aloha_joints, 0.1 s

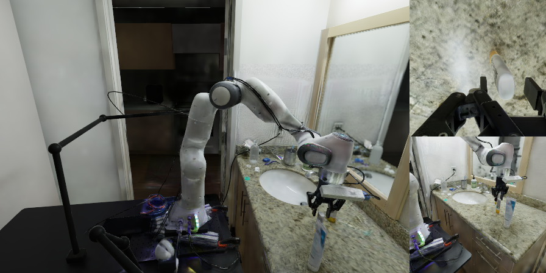R joints 1 13 -26 -121 9 130 -104, 513 -229 113, -2 2 -100, -95 30 3, 50. Camera -60 -880 704, 13 94 -33, 99 -13 0
[0.019, 0.222, -0.457, -2.107, 0.157, 2.263, -1.819, 0.56]

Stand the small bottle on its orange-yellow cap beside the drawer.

[0.029, 0.223, -0.461, -2.146, 0.152, 2.336, -1.781, 0.56]
